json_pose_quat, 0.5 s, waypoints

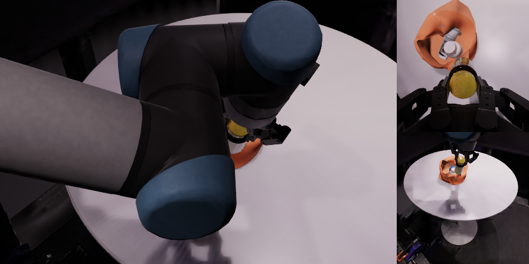R 531 -87 231, 25 37 -89, 27 -92 -30, 38. Camera 180 -388 727, 44 50 -75, 75 -66 0
{"arm": {"position": [0.531, -0.087, 0.231], "rotation": [0.172, -0.967, -0.114, -0.152], "gripper": 0.038}}

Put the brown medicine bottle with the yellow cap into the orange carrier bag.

{"arm": {"position": [0.541, -0.023, 0.272], "rotation": [0.223, -0.921, -0.224, -0.229], "gripper": 0.000}}
